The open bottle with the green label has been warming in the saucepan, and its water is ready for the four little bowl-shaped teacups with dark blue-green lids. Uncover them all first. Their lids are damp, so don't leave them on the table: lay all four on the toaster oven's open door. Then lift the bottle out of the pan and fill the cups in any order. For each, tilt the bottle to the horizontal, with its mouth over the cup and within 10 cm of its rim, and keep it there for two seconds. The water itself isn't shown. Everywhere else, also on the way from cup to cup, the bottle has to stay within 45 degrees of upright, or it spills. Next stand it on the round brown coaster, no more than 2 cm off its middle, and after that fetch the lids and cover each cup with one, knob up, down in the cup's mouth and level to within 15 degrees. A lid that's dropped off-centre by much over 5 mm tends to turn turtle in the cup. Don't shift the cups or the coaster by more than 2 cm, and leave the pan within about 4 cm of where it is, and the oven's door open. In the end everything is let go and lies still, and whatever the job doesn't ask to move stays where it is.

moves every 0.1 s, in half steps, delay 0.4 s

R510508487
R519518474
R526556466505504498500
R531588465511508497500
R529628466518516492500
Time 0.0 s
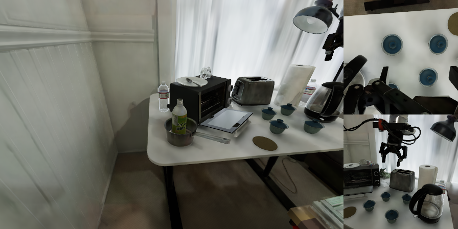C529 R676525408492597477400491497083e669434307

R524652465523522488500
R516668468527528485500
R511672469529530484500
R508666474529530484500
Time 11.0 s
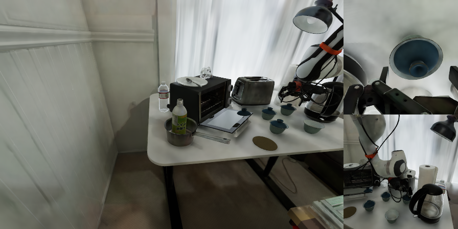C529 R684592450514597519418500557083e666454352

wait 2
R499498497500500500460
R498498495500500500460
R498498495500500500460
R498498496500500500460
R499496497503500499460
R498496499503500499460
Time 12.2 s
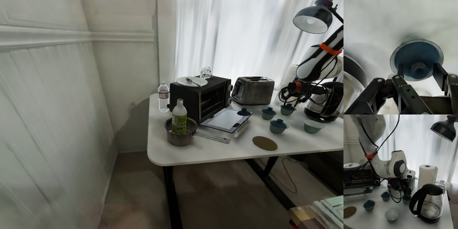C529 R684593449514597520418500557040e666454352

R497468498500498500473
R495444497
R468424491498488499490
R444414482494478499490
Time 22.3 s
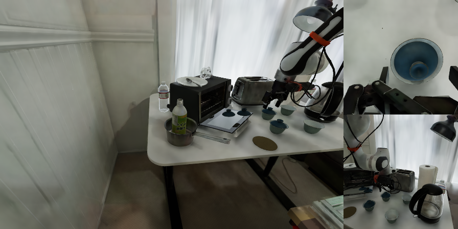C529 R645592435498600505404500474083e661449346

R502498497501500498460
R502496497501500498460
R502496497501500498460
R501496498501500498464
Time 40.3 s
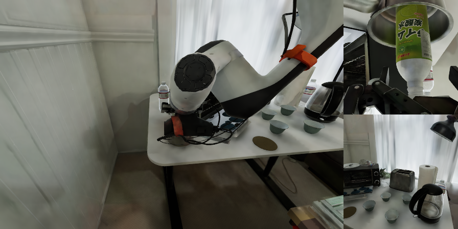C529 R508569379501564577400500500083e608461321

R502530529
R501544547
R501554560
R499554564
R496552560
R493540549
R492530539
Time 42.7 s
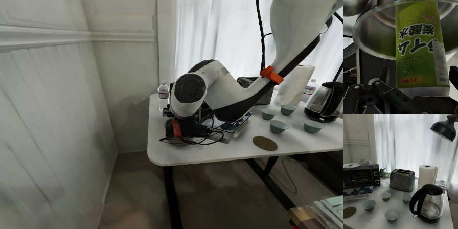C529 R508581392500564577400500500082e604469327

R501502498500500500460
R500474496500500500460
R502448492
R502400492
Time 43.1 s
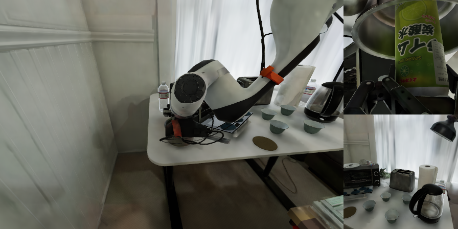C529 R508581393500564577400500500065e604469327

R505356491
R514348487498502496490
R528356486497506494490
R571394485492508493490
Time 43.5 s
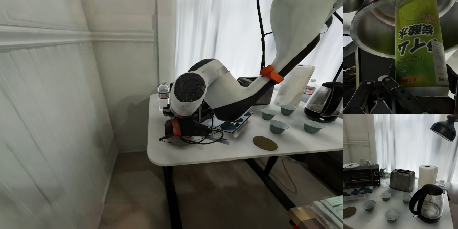C529 R507579393499564577400499500065e605468326

R605430486491512492490
R652462487488516493490
R686480488487518495490
R700488484485520498490
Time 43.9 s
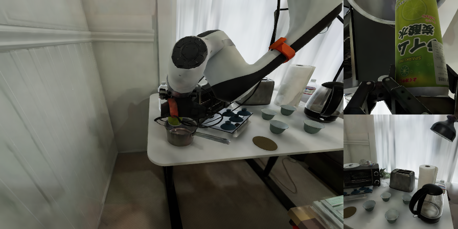C529 R504560393497563578400496500065e610461324

R704492480483522502490
R694492481484522505490
R684490482484522505490
R672490489484522505490
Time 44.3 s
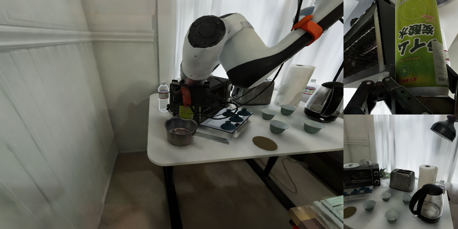C529 R523555395504566575400497508065e621451322

R665492492484522505490
R660492498484522505490
R655494502484522505490
R653494506482522504490
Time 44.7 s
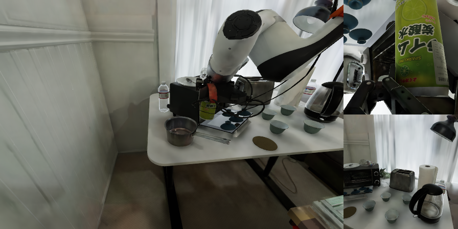C529 R547555397511571570402497519065e634443319

R651494509482522504490
R652494515480522503490
R655494519478524502490
R656494521477524503490
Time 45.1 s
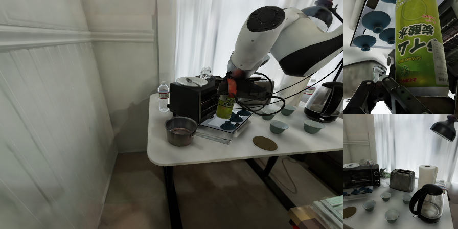C529 R568556401517575563405495531065e644438315

R656494524477524503490
R659496528476524502490
R663496532473526503490
R664496535473526503490
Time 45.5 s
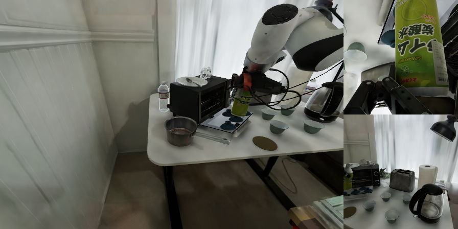C529 R586556406523580556409497542064e651436313

R664498540473526503490
R661498540473526503490
R656498545473526503490
R653496550472524500490
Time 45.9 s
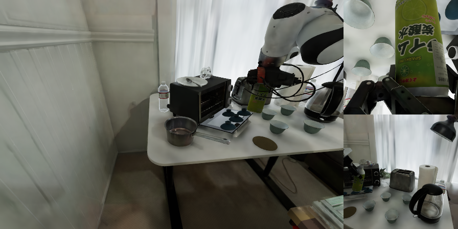C529 R614557415531586541418502557064e657435313

R651498553471524498490
R650504555471522495490
R647508558471522495490
R631526553472520496490
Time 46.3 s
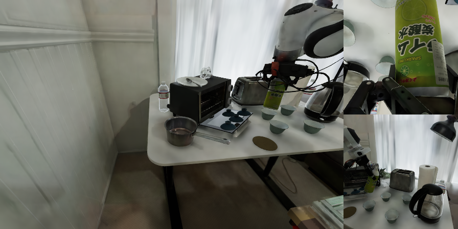C529 R640556424534590527427508568064e661435315

R615542549474518497490
R587568538476514498490
R565586527476512498490
R538602514477512501490
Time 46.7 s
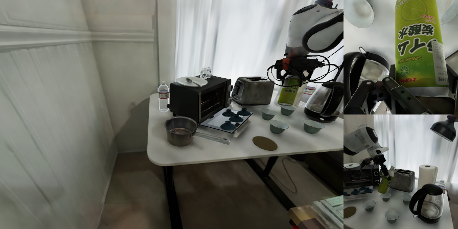C529 R664556433539591514436516575064e661437323

R520612509478510502490
R503604499473508508490
R491592492467506514490
R483568486459504520490
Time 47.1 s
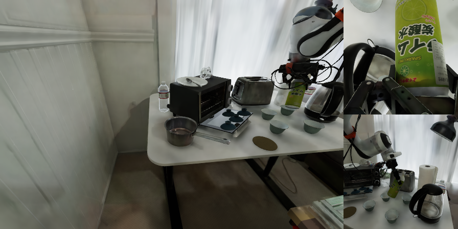C529 R676565437541591504441523578064e659442333

R478544478454502525490
R474530476450500527490
R470522476450500532490
R468516475449500533490
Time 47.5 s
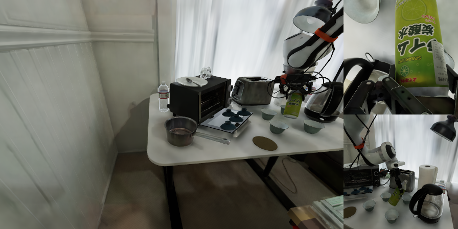C529 R679582436538592490444532577064e656450346

R467512477448500535490
R468498480448500535490
R466488483448500535490
R467476486447500537490
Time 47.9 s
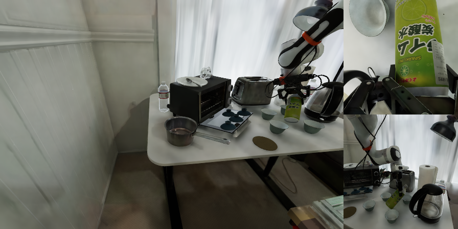C529 R678586433530591472442541570064e656456353

R465468489449500538490
R467462493449500538490
R468460496451500539490
R470464499456502537490
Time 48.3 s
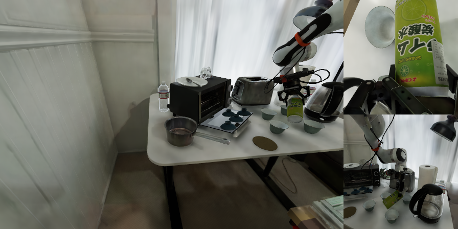C529 R677586429519585450437549560064e659464361

R470470504462502534490
R474478506474502526490
R474484506484500521490
R473486503490500517490
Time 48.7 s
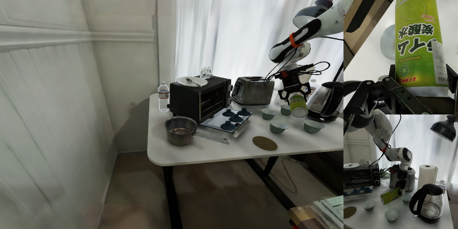C529 R675580427507571430430553547064e662476370

R472484500492500514490
R473480499494502515490
R475480495494502515490
R480484495496502511490
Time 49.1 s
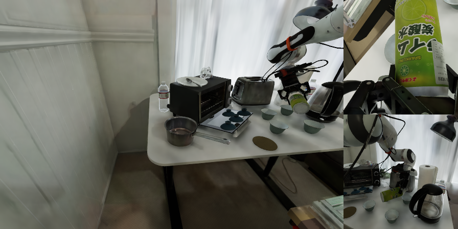C529 R675580428504565424427553542064e664485374

R489490496496502507490
R495496497
hold
R499504497
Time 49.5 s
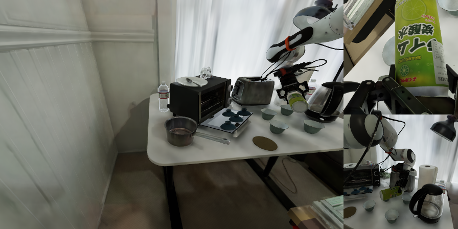C529 R673578428501564423424551541064e665487375

hold
hold
hold
hold
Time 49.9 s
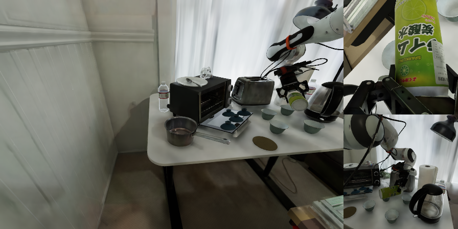C529 R672577427499563422424550541064e665488375

hold
R500498500
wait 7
R502508501511500493490
R502516504521500487490
R505526503531500481490
R507528495537500475490
R513528489541498473490
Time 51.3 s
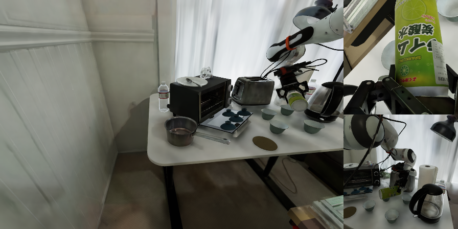C529 R672578428499563422424550541064e665486374

R516526484542498471490
R520522481543498469490
R521518482543498469490
R522506485545496470490
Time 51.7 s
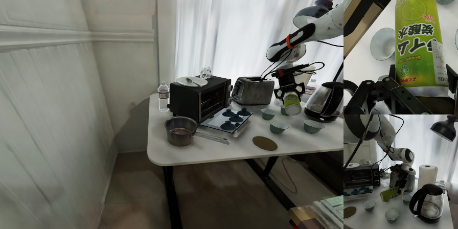C529 R671584432504576435429548551064e662479371

R521496487544496472490
R521482491544496472490
R522472494544498472490
R523468499545498473490
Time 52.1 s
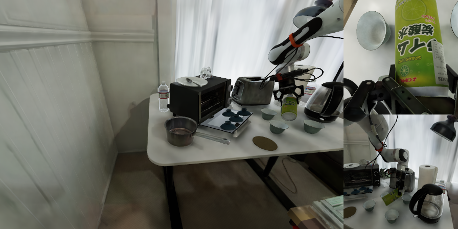C529 R673588434516587453436545562064e658467363

R521466503545496473490
R517454498541492477490
R513442493536490481490
R498432471526486490490
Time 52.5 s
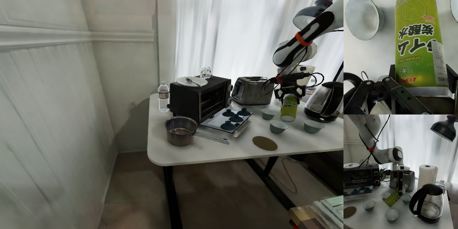C529 R675586437528592473442539572064e656458355

R486424451519482495490
R466438414512476500490
R449452386510472503490
R452472358508466507490
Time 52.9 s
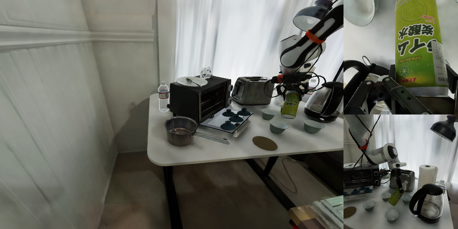C529 R677579439539592490444532577064e655450346

R462486340507464508490
R499492332506462510490
R527494329506460510490
R551504345507462511490
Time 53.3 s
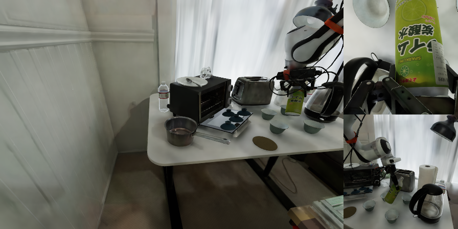C529 R672571428540592498436529572064e659442332

R561516360507464513490
R550542388501468514490
R535564414495470513490
R513564441481476512490
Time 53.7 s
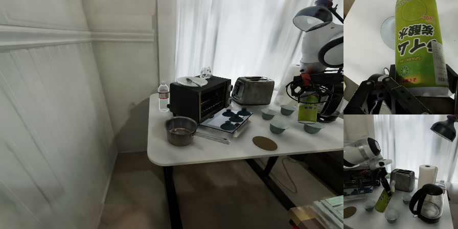C529 R674572405537593505425527561064e666435315

R500558459468480512490
R493554468450486515490
R491554472438488516490
R495548476429490515490
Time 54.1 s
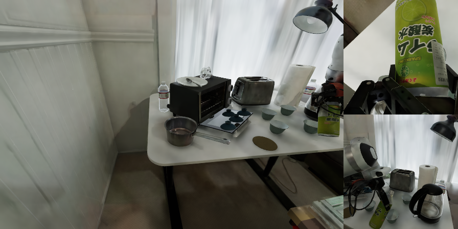C529 R681579389530595506418523552064e672434305

R498544483426490513490
R501524489423490514490
R504504493423490514490
R502486501428490514490
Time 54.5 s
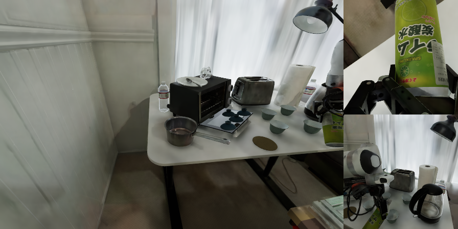C529 R679585382520596482414526543064e669435314

R502476505435492514490
R501478510447494512490
R503484511456496509490
R505494512470496508490
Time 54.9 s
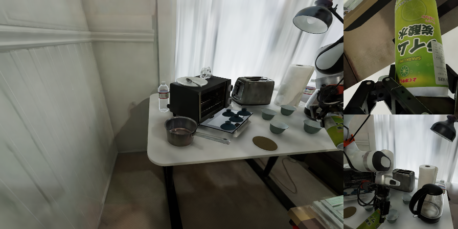C529 R679585377514585448411533531064e662440330

R504500509481496505490
R502504508490498506490
R502502505493498505490
R500500504495498504490
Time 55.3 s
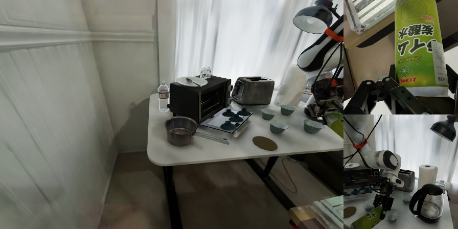C529 R678582377511572431409535522064e658446341

R502500505495498504490
R500500504
R501502503
hold
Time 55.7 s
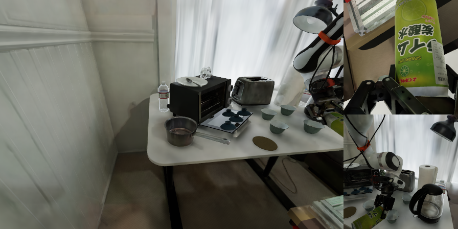C529 R679582377511569429408535520064e657448344

hold
hold
hold
hold
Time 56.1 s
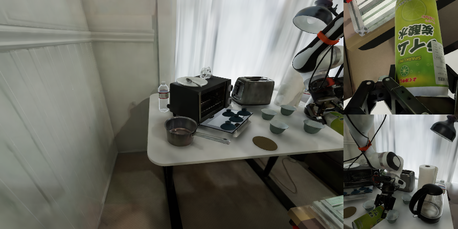C529 R679582378510569428408534519064e657449345

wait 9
R499508502513500498490
R501516503524500495490
R502532508545500489490
R503542506560500483490
R506534506571500480490
R504520505577498482490
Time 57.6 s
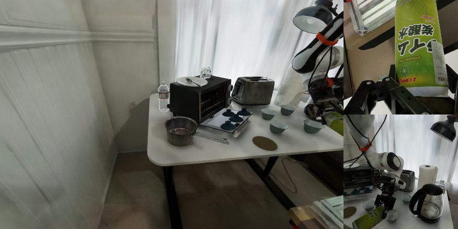C529 R679583379511569429408534519064e657449345

R502492508581498483490
R498468512581498486490
R491454516580498488490
R486448520578498491490
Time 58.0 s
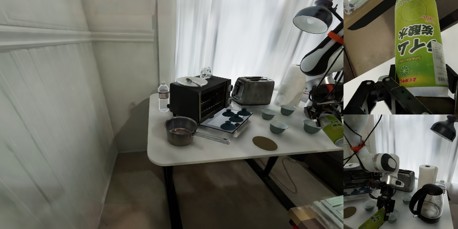C529 R681590384518587453411535530064e660443335

R477446517566494496490
R473446512555490501490
R437448506537480503490
R406452500525472505490
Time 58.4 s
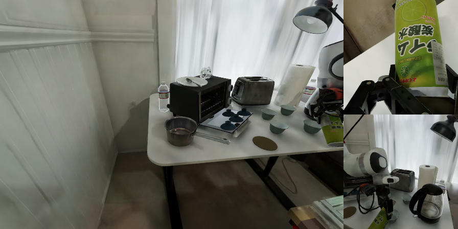C529 R684587388528595484414532540064e667437320

R362464496516456504490
R336478493509446505490
R324496490505438503490
R321508491502436504490
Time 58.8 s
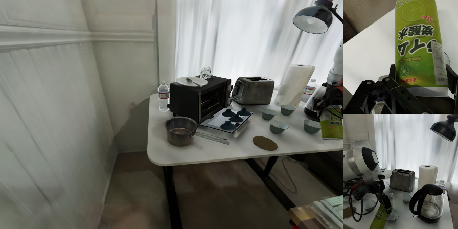C529 R679578391531595511412524542064e673434305

R352530490496446502490
R382546489490454501490
R429558483476468498490
R460560482464478494490
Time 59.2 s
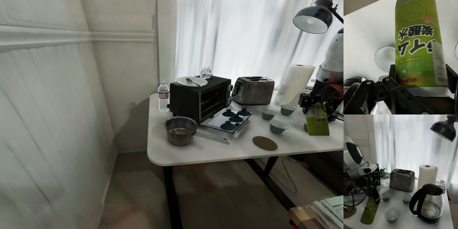C529 R659575391527594520405522523064e672434300

R481560478449486489490
R495558472438490483490
R497554473431490480490
R499552477428490478490
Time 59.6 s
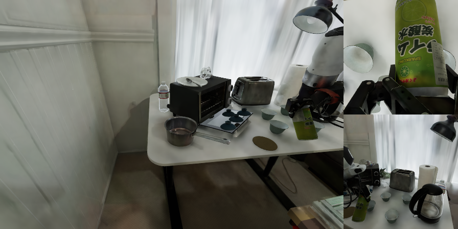C529 R644579388523595520403523503064e668434305

R499530481426492477490
R498512487424492476490
R496494495429494479490
R492484502435494481490
